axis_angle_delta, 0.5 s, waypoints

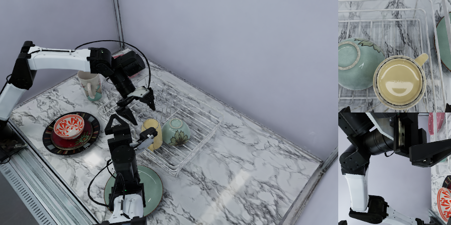R 238 -61 241, 49 87 2, 1 2 -100, 93. L 379 -21 157, 5 -66 -75, -100 -6 -1, 92. Camera -30 -529 865, 50 46 -73, 68 -73 0

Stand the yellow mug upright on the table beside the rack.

left position: 0.0 -3.7 -5.2; rotation: 0.85 0.44 0.27 1.1; gripper: 9.3
